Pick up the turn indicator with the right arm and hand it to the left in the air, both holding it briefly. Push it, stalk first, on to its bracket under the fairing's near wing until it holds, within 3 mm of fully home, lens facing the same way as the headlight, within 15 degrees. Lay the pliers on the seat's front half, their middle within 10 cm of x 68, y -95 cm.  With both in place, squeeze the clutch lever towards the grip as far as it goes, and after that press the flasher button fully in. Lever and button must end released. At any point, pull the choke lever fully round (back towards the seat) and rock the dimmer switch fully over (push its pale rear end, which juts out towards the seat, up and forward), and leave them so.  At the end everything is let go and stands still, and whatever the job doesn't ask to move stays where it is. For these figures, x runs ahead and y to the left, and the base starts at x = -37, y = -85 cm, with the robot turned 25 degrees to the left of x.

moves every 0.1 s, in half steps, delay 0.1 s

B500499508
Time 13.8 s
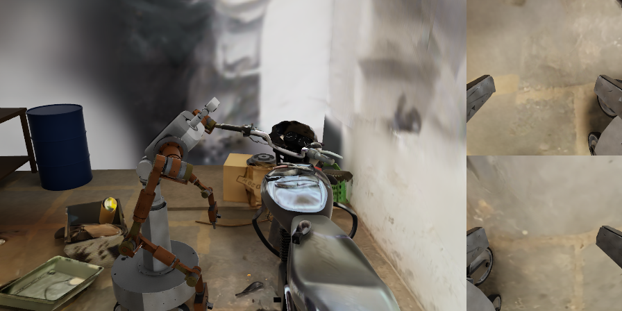C519 R462848602511599499494499400084e383730602 L466845823513599498492499400083e390722833

R506498503 B500497512
R506498503 B500496516
R504498504 B500495519
R504498502 B500494520
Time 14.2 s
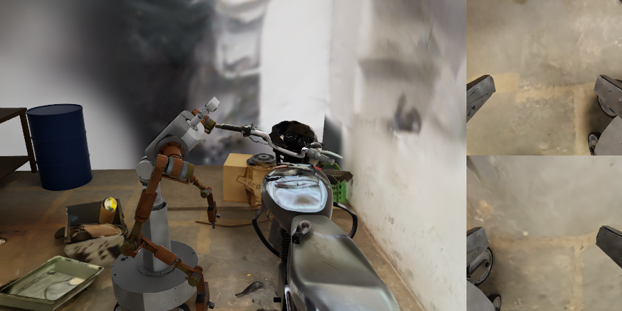C519 R464848603511599499496499400084e385730602 L464845824513599498494499400083e387722833

B500494520
B500494521
B500494520
B500494520
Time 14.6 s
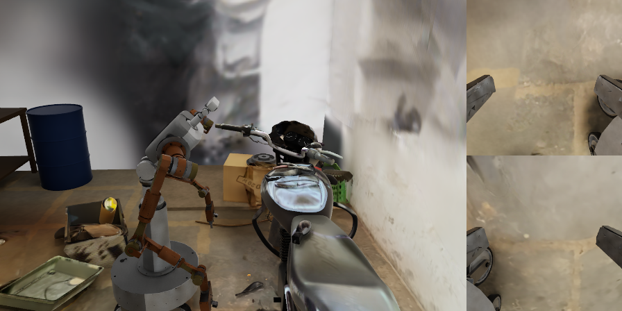C519 R469848605511599499499499400084e389730601 L460845826513599499498499400083e383722832

B500494521
B501494521
B501495521
B501495521
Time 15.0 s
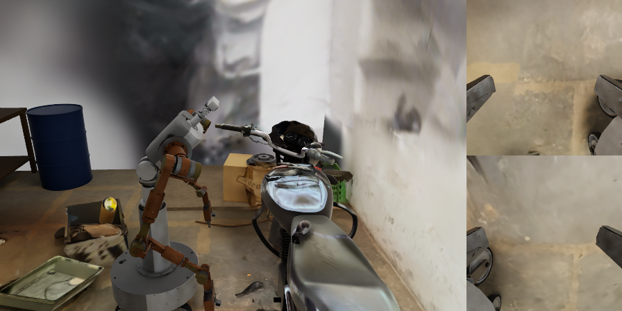C519 R473848607511599500503499400084e393730600 L455845828513599500502499400083e378722831

B501494521
B501494520
B501494520
B501494520
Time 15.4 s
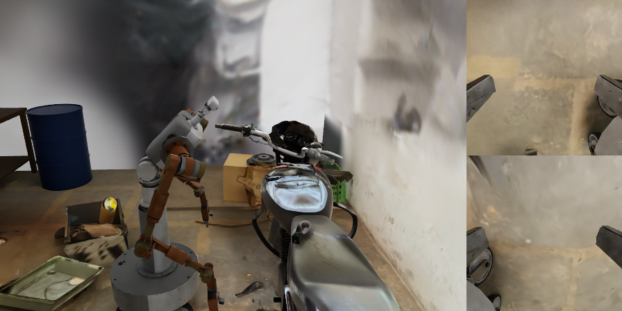C519 R477848609511599500507499400084e398730599 L450845829513599500506499400083e374722829

B501494520
B501494521
B501494521
B501496515
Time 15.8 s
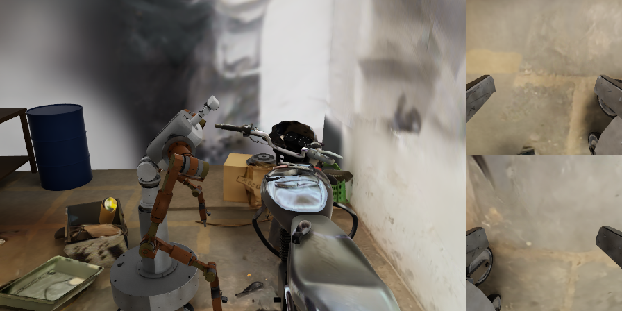C519 R481848612511599501511499401084e402730599 L446845831513599501509499400083e369722828

B501497509
hold
hold
hold
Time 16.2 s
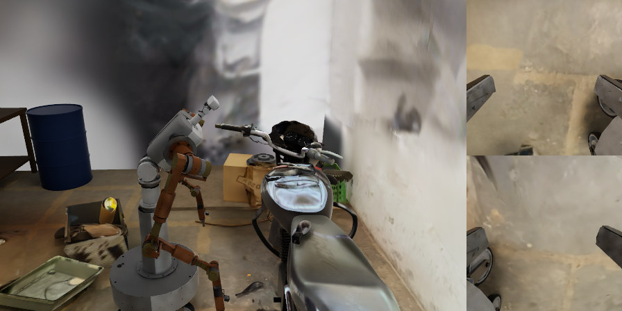C519 R483848614511599501513499401084e405730599 L443845831513599501512499401083e367722827

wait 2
R501490492 L502492496498504500500
R504478482502498500500 L505484492494508499500
R508454461506494499500 L511466489488516499500
R514434443508494497500 L514450483482522500500
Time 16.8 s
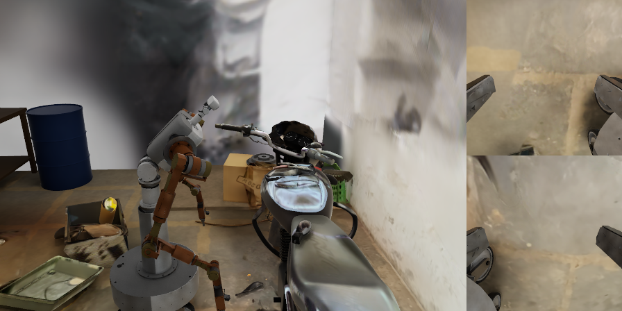C519 R484844611511599503515501401084e404729595 L444843830513599497507496400083e366721831

R518416426510492497500 L519436478476528499500e504476607
R520406416510490497500 L521426472474532497500
R520402414510490497500 L521424476474534497500
R520402414512490499500 L521424474472534499500
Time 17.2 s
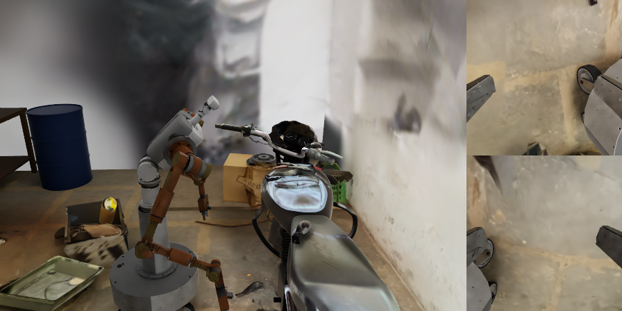C519 R488825596513598512521509403084e402720575 L448829824512596476485478404083e368716852

R520402414512490499500 L525424477474534499500
R522402414510490497500 L523424474474534497500
R520402416510490497500 L523424472472534497500
R518402415512492497500 L523424474474534499500
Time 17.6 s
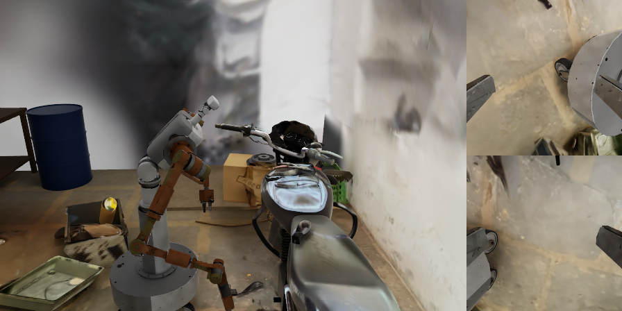C519 R493804578513597522529518406084e404707555 L453812818503589454461459418083e377711873

R521398422510492497500 L525424475474534499500
R520396430508490497500 L525424475472534497500
R521394442508488497500 L525422473472534497500
R522392452508488497500 L525422473474534497500
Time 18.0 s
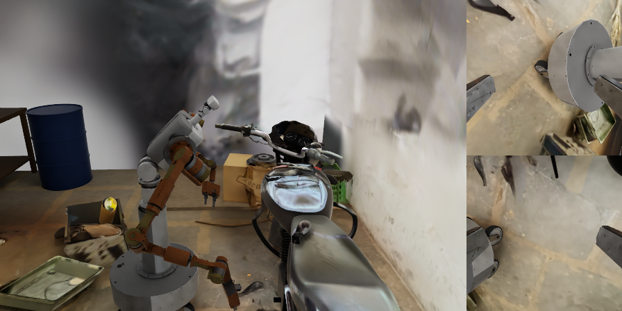C519 R498781562514594531536524410084e406693540 L457795811490577437441444441083e391710886

R524386464508490497500 L527422473474534499500
R525382473509490495500 L527424473472534499500
R526378483507488493500 L530424467473532493500
R525376493505488494500 L532424465473530489500
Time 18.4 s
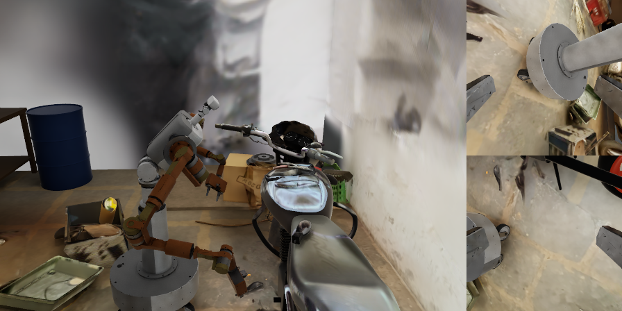C519 R503756555514591538544529415084e410681531 L462778805473563427428436472083e407712890

R524374499505488494500 L535426456474526481500
R526374501505488492500 L538430446473524473500
R526374503505488492500 L541430436472520463500
R528372503505488492500 L546432429471514454500
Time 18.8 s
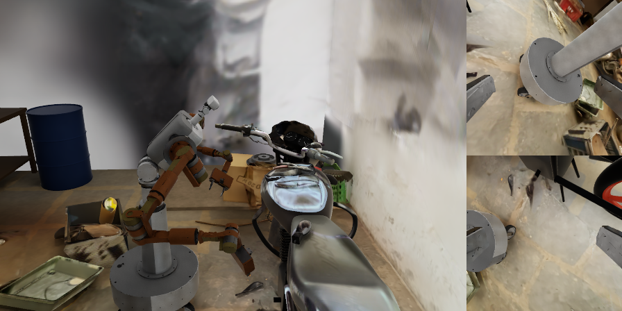C519 R509728555515589543553530421084e415671525 L470763795468553422415447500083e418718888

R528374503505488494500 L547434423471514452500
R528376503503488494500 L547434421471512451500
R537388508501486492500 L547432419470512448500
R547402509499486492500 L547432421469512450500
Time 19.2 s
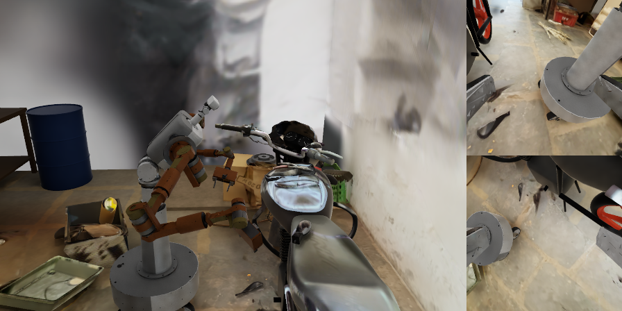C519 R515701556515587547562529427084e425664519 L479748778476545414403484518083e422725879

R565422513495484491495 L549432421469512450500
R578438519491482491495 L547432419470512448500
R592462524485482490493 L547432419469510450500
R606480528481482490494 L547432421469510450500
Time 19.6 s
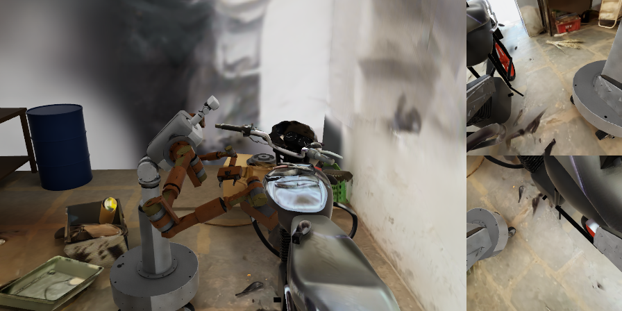C519 R530685559515588545572521434078e444656514 L490734761484531406407527525083e430733865

R613494531479482492491 L547432421469512450500
R617504531479482492493 L547432421471512451500
R602504527481484492494 L545434422471512451500
R580504523485486492495 L543434424471512453500
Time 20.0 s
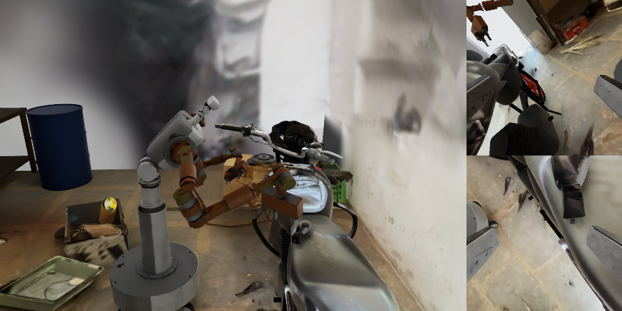C519 R554684566517593533581506442067e468646513 L500719744484516403428566523083e442739850

R553504516491490495500 L537446438476508463500
R531502510494496497500 L530456451481506470500
R514500504 L520470468488506479500
L510482481493504489500
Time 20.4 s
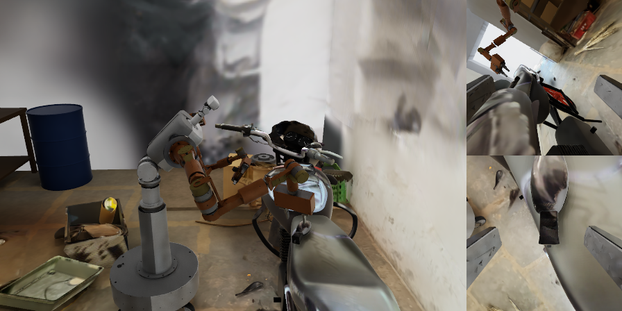C519 R564684569518594528585500447064e479642515 L507709732481505402450586514083e452740837

L505492491496502496500
hold
hold
hold
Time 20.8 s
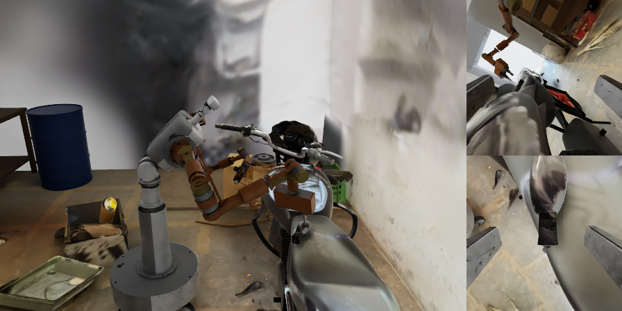C519 R564684569518594528585499447064e479641515 L508707730480503402453588512083e454740834

hold
R500512498
R500522496500500498500
R501544492503500494493
R501562488503500492493
R501564488503502494495
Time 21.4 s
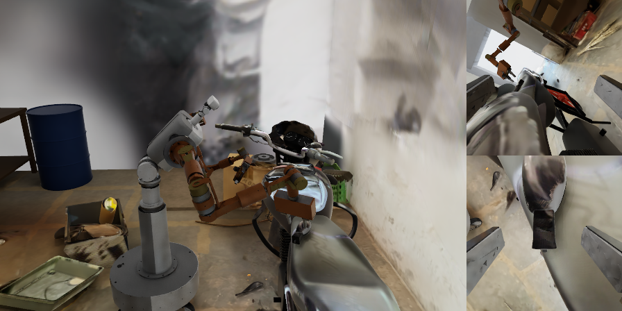C519 R566691567521593529585498447058e475642515 L508707730480503402454588512083e454740834

R503562492503502494500
R506550501
R505540507
R505526507
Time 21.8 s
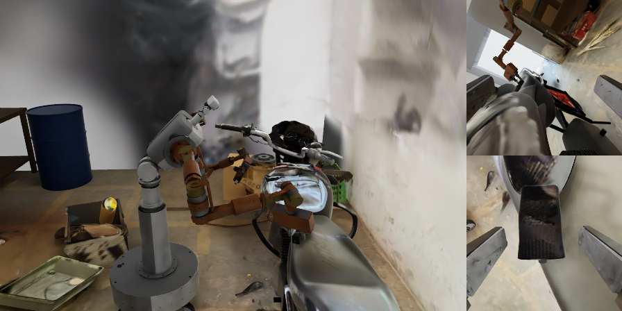C519 R566704566524592530584496446055e471644514 L508707730479503402454588512083e454740834

R503516506
R502506504500500500460
R500502500500500500460
R500500500500500500466
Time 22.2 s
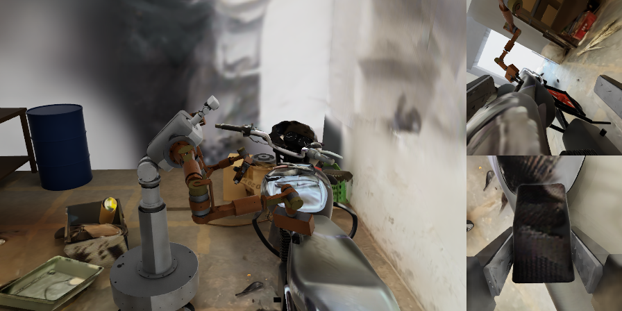C519 R567707567524592530584495446034e471643514 L508707730479503402454588512083e455740834

R500500500500500500467
R500500500500500500468
R500500500500500500468
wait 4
R500482500
R498466500
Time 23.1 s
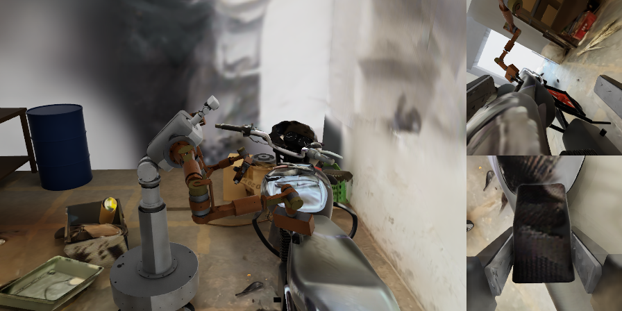C519 R566706567524593530584496446033e471643514 L508707730479503402454588512083e455740834

R466444502503500512490
R433426505504500523490
R417432521505498531490
R406442534506498537490
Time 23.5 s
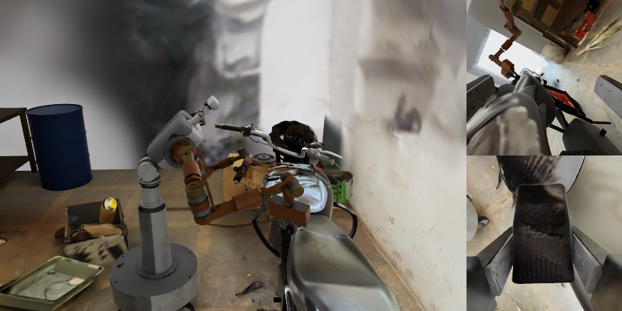C519 R557694568512594531584507446033e473644514 L508707730479503402454588512083e455740834

R407464562506498541490
R412486585505498543490
R415496595505498545490
R415500599505498547490
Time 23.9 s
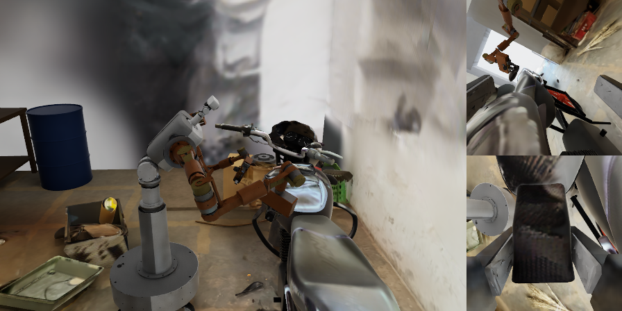C519 R537687583483592536577535446033e480641516 L508707729479503402454588513083e455740834

R420504604505498543490
R424506606506498539490
R432510609505498529490
R438514610504498523490
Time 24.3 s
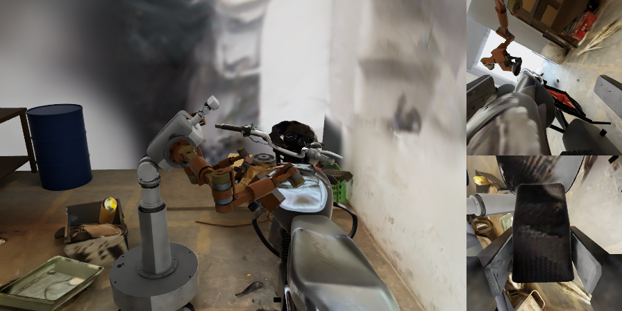C519 R519688606456581539562559449033e492635520 L508707729479503402454588513083e455740834

R445516613502498514490
R453518616501498508490
R461522620502498500490
R467526621501498492490
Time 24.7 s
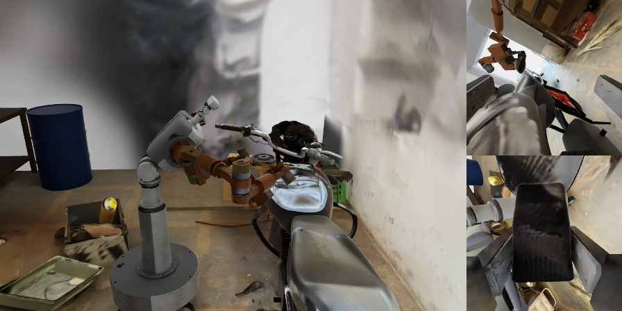C519 R509692631448576540556565450033e507630529 L508707729479503402454588513083e455740834

R469526621499498490490
R470528623499498488490
R472528628501498488490
R470526625501496488490e598456638
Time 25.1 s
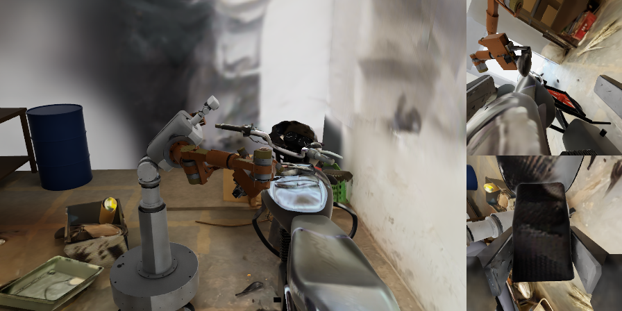C519 R503698658455579541561561449033e528625547 L508707729479503402454588513083e455740834

R469526621499496488490e586450650
R471526618499498488490
R477522598501498490490
R477518578499496492490
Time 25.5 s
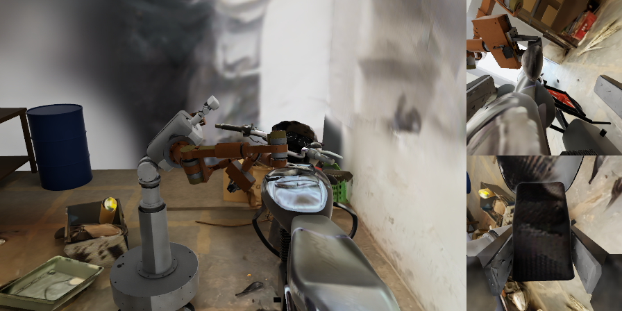C519 R496703684461583540567556451033e545617577 L508707730479503402454588512083e455740834

R486512553
R492508531
R496504514e501484524
Re497484510
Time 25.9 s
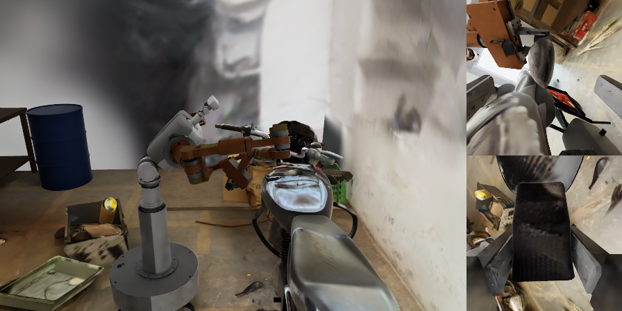C519 R493706694463584539569553451033e550615592 L508707730480503402453588512083e454740834

hold
hold
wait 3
L497500490
L495500477
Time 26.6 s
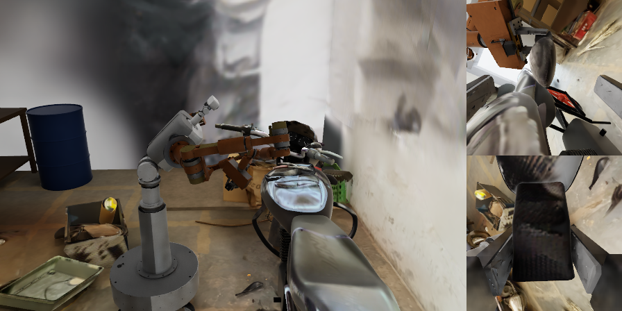C519 R493706694463584539569553451033e550614593 L508707729479503402454588512083e454740834

L489500452502498500488
L485500434502498498488
L484500428502498498490
L484500428502498500492
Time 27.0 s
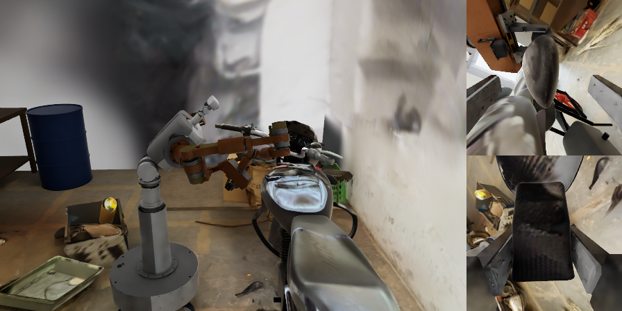C519 R493706694463584539569553451033e549614593 L506708718481505402454588513070e454741827

L486500442
L489500454
L493500469
L496500481
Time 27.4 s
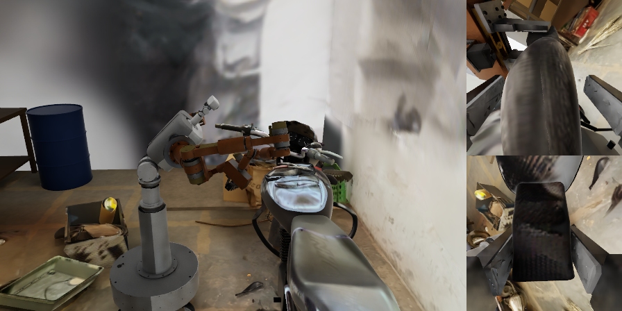C519 R493706694463584539569553451033e549614593 L503707707481505402454588513065e453741820

L499500492500500500460
L500500498500500500460
L500500500500500500460
L500500500500500500460
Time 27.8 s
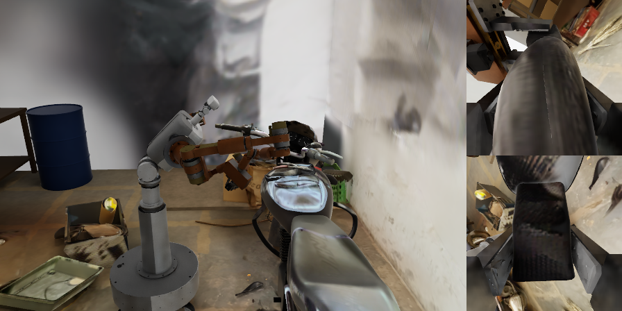C519 R493706694463584539569553451033e549614593 L503707705481505402454588513043e453741818

L500500500500500500460
L500500500500500500460
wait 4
R500500500500500498522
R500500500500500498522
R500500500500500500513
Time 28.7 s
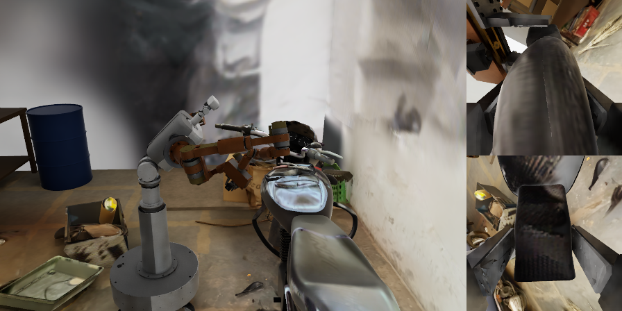C519 R493706695463584539569553451047e549613594 L503708705481505402454588513043e453741818

hold
hold
hold
R505488494 L505500511
R509476489 L512504521
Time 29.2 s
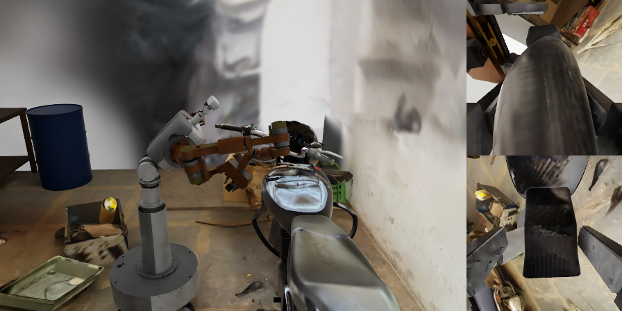C519 R494706695463584539569553451054e549613593 L503708705481505402454587514043e453741819

R522454480500502498500 L523508543
R531436471498504498500 L533512562
R543428479493518495500 L535520578507492507490
R548428487489530491500 L532528590513486512490
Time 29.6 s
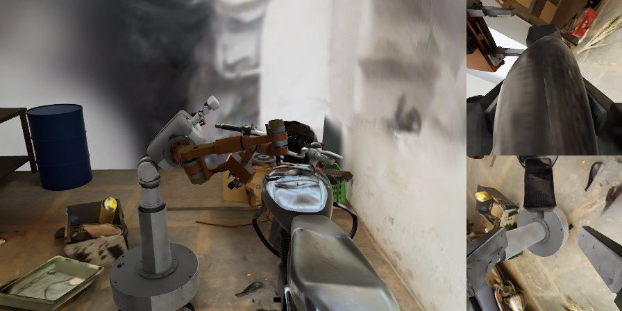C519 R499695690466585539568551447054e545607585 L508710715482506402453587514043e454741825

R555428494486538484500 L525540601520476518490
R559428498480544482500e442384518 L520548611527466527490
R558426500480544482500e436384531 L516552614529464527490
R558426502480544482500 L515556616529464529490
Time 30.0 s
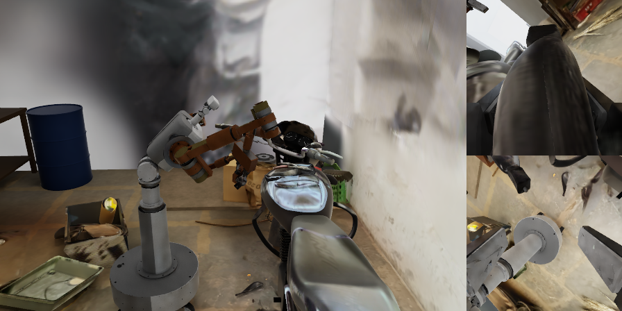C519 R510680688487593535552536423054e534587584 L513719737499521402436575516043e446741841

R558430502480546484500 L515552616529464529490
R558432502480546484500 L515550616529462529490
R566444507480542482500 L523530615521462532490
R573458512480540484500 L532512614512462534490
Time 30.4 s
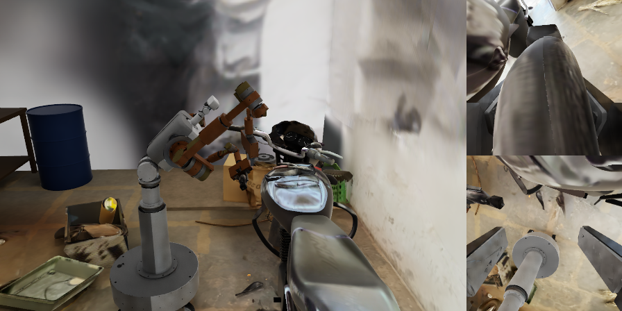C519 R524665689508598520524518405054e522569594 L517729763518542411416554508043e435737856

R582476519481540486500 L542490613500458534490
R590488526481540486500 L550472612492456535490
R594494526481540486500 L552466610492456535490
R595498529481538486500 L552466610492456535490
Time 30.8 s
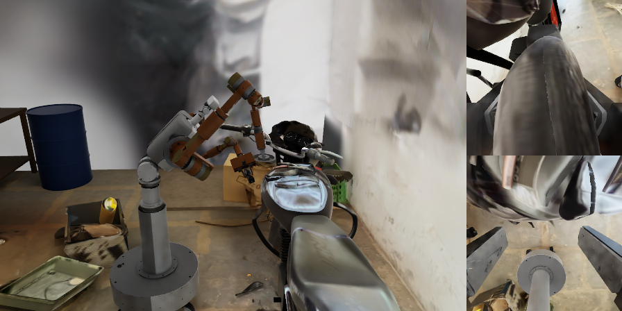C519 R542660693523597501494503400054e517563613 L527727787533550420406527479043e433734865

R591500528481536486500 L553464604491458531490
R589500528483536488500 L553460600491460527490
R574500524487532491500 L557452583492464517490
R560502521489526491500 L561446567493470505490
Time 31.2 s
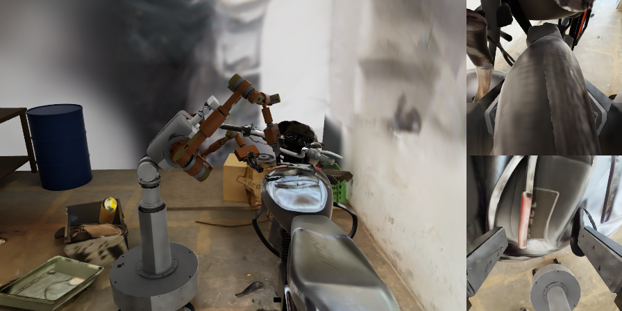C519 R563659698530594481466492406054e518566635 L538718810545553429414504448043e438730873

R539502514493516493500 L558444553496474498490
R521502508494508497500 L560442543497476492490
R510500503e511514509 L548450534497482492490
Re510508497 L539460527499484494490
